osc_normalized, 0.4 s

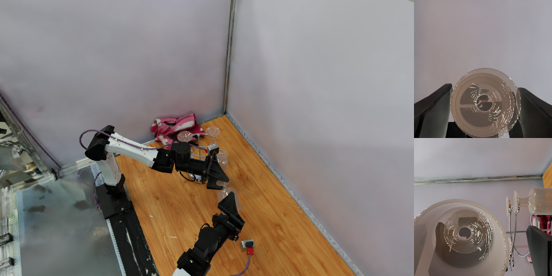R 359 -110 329, 92 38 -4, -5 2 -100, 93. L 381 -36 346, 74 -67 -3, 3 -2 100, 56. Camera 88 -442 1174, 31 57 -76, 88 -47 0

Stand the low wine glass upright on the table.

[-0.002, 0.004, -0.009, 0.009, 0.009, -0.001, -0.14, 0.001, -0.001, -0.004, 0.004, 0.003, 0.001, 0.67]
